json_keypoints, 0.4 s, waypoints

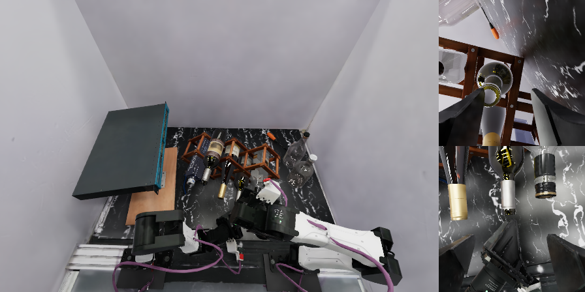R 168 -105 208, 78 -3 -62, -24 -94 -25, 85. L 183 -61 55, 60 -70 -39, 6 52 -85, 54. Camera -83 27 875, 63 -1 -78, 2 -100 3
{"right": {"points": [74.2, -100.9, 282.4, 180.7, -55.5, 221.0, 155.5, -154.2, 194.4]}, "left": {"points": [110.8, 23.0, 101.7, 185.1, -41.9, 24.1, 180.6, -80.2, 86.7]}}

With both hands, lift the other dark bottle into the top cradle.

{"right": {"points": [72.3, -100.9, 274.2, 177.7, -58.0, 209.2, 152.1, -158.1, 187.3]}, "left": {"points": [115.8, 13.5, 110.2, 189.8, -58.5, 39.0, 180.4, -93.7, 102.2]}}
